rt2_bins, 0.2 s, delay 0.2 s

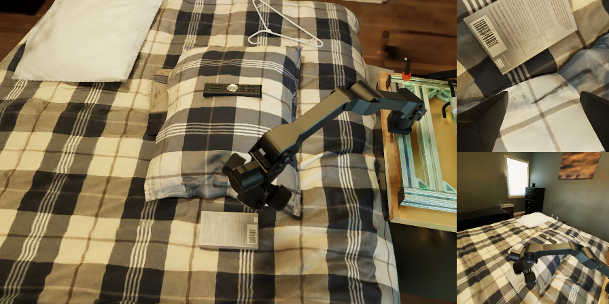R 423 318 177, 28 -11 -95, 89 -33 30, 71. Camera 381 857 1084, 11 -59 -80, -98 -18 0

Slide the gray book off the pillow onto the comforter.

0 129 128 128 128 128 128 0
